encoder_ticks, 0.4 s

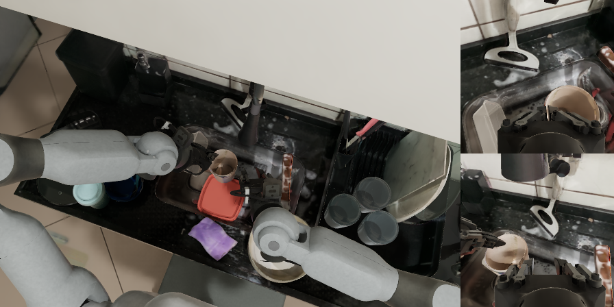R joints 23 45 -53 128 133 -21 68, 469 10 189, 60 36 -71, 42 -90 -10, 36. L joints 99 55 -54 -118 -140 14 -15, 493 124 153, 48 -30 -82, -42 -90 9, 5. Camera 127 -51 1164, 35 13 -93, 34 -94 0
2308,2560,1450,3509,3563,1812,2826,36,3170,2679,1437,706,457,2207,1877,5

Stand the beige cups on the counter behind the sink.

2346,2597,1418,3491,3579,1825,2829,35,3192,2698,1419,718,438,2188,1860,0
